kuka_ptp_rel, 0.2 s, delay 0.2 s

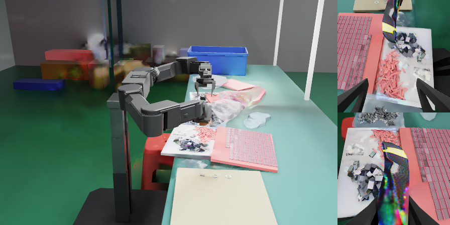R joints -94 67 95 -115 -87 28 42, 474 -169 191, 19 68 -71, 97 -24 3, 36. L joints 94 -50 -83 105 101 -35 -58, 487 94 256, -1 -67 -74, -100 2 -1, 73. Torso joints 120. Base. Camera 418 -1745 811, -7 94 -34, 100 8 0

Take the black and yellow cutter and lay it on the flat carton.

R: PTP_REL {A1 0.63, A2 2.73, A3 0.00, A4 0.00, A5 1.50, A6 1.17, A7 -2.12}
R: GRIP(20.4)
L: PTP_REL {A1 -0.36, A2 -0.05, A3 0.00, A4 -0.24, A5 0.08, A6 0.00, A7 0.00}
L: GRIP(73.6)
SET_base({forward 0.0, left 0.0, turn_left 0.01})
